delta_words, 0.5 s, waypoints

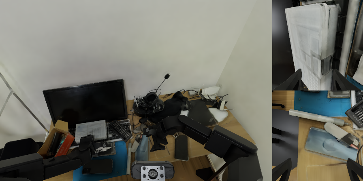R 66 814 393, -52 85 -12, -18 2 98, 83. L -279 876 444, -12 61 78, 11 79 -60, 47. Camera 946, -1 72 69, 100 1 0

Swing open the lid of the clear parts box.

R right 0 tipaway 0 open 1 L left 6 down 9 away 11 tipaway 3 ccw 1 tipleft 1 open 1
